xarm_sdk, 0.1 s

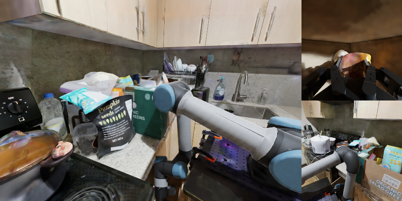R 371 210 113, -33 53 -78, -14 79 60, 46. Camera 220 575 885, 50 -81 -31, -85 -53 1
arm.set_servo_cartesian([371.2, 209.6, 112.8, 142.3, -10.9, -161.8])
arm.set_gripper_position(462)

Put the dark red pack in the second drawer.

arm.set_servo_cartesian([367.0, 198.1, 87.0, 150.1, -13.6, -162.1])
arm.set_gripper_position(173)
